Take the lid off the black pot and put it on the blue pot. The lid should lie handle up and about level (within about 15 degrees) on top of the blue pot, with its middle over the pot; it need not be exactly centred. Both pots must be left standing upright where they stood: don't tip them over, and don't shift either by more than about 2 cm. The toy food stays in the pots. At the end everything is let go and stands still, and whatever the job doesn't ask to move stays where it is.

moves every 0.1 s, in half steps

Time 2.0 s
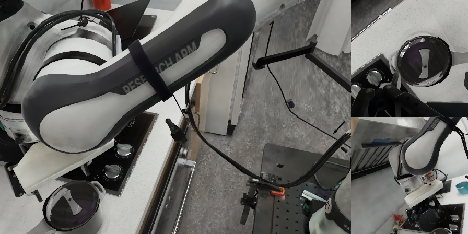C545 R447628329498600498423497437088e565531339

R499494508504504495500
R501494507504502495500
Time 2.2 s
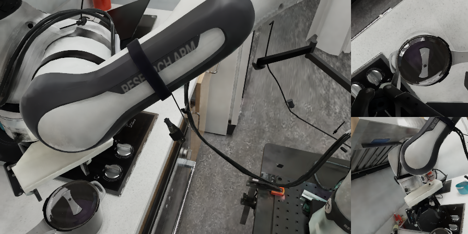C545 R447628329499600498423498437088e564531339

R501496507
R498496504
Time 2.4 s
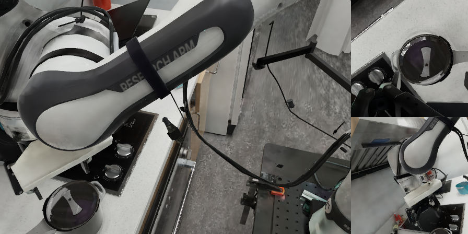C545 R448627329500600499422499437088e564531339

hold
hold
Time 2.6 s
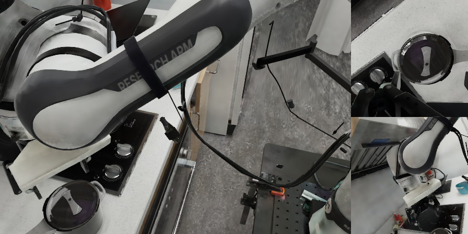C545 R447627329500600500422500437088e564531340

hold
hold
